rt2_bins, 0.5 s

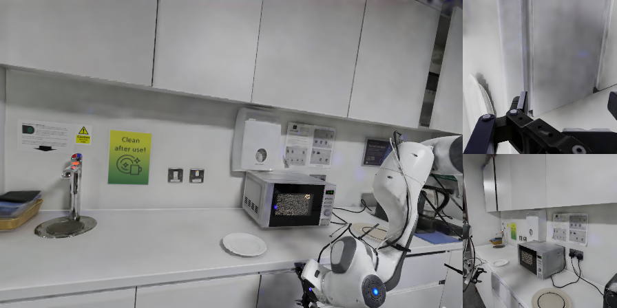R 398 342 -37, 81 -16 -57, -56 11 -82, 88. Camera -113 967 491, 86 -51 -10, -50 -86 11

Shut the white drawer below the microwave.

1 128 128 128 128 128 128 1
